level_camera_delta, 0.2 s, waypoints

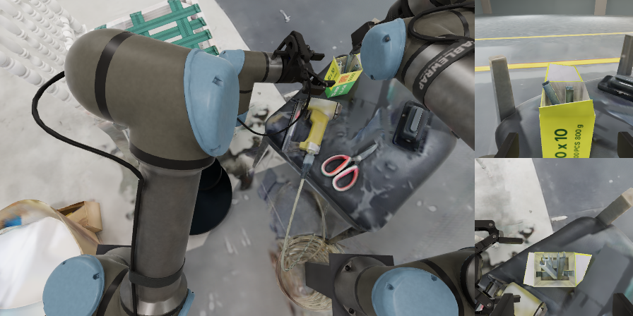R 314 531 472, -7 94 33, 98 0 22, 87. L 247 650 486, 92 34 21, 22 0 -98, 88. Camera 759, -2 95 33, 100 2 0

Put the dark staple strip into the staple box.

done
